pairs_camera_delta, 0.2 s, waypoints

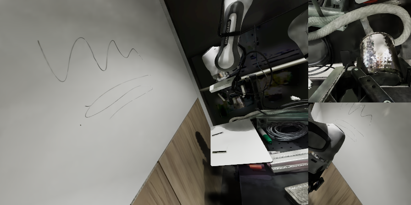R 493 -7 733, 59 79 16, -58 29 76, 58. Camera 462, -43 -88 -18

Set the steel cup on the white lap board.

position x=-27 y=+9 z=-36 rotation rx=-15.9 ry=-1.9 rz=+5.7 grip=-40
